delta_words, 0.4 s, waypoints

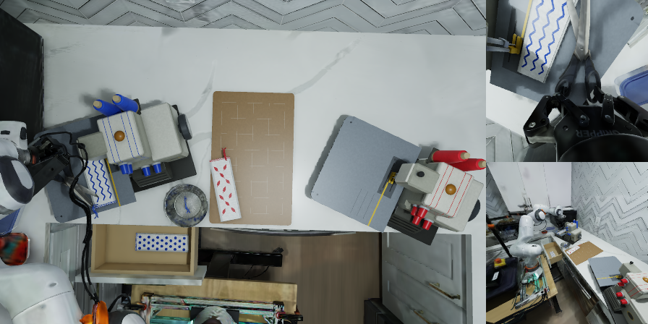R -554 1041 39, 0 100 1, -74 0 -68, 73. Camera 1147, 0 100 3, 100 0 0

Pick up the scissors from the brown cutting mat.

R down 7 tipaway 0 open 1
